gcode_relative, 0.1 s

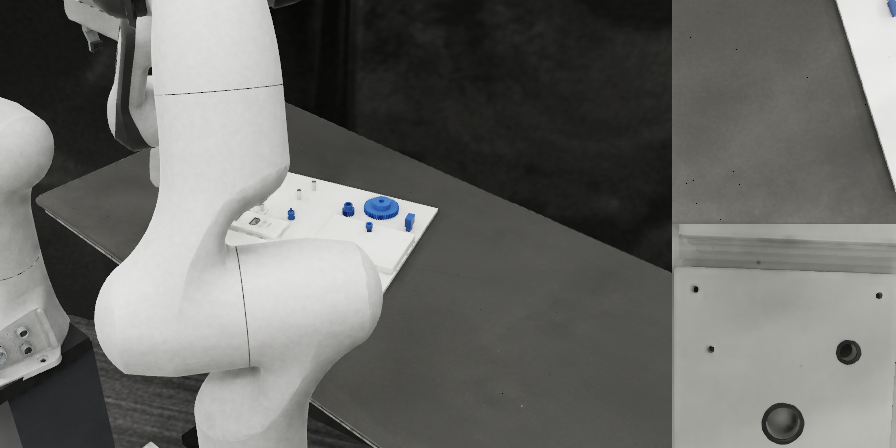R 317 180 100, -7 -8 -99, 31 -95 6, 15. L 324 400 305, -5 1 -100, -2 -100 -1, 78. Camera -382 -705 840, 62 55 -57, 66 -75 0

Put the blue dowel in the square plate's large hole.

T1 G91 G1 X0.3 Y0.1 Z-0.4 A0.0 B-0.1 C0.1 S0.0
